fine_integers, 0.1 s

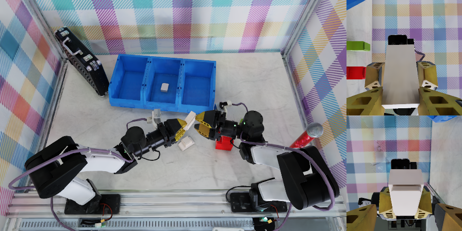R 238 -86 195, 24 97 0, 0 0 -100, 59. L 225 -35 195, 45 -89 0, 0 0 100, 31. Camera -165 -12 950, 50 1 -87, -1 -100 -2
23802,-8600,19452,-15636,1891,-1857,5903,22498,-3524,19467,15368,3679,3652,3102

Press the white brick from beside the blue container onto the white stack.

24345,-7535,19407,-15632,2096,-1945,5870,22498,-3524,19466,15369,3679,3652,0
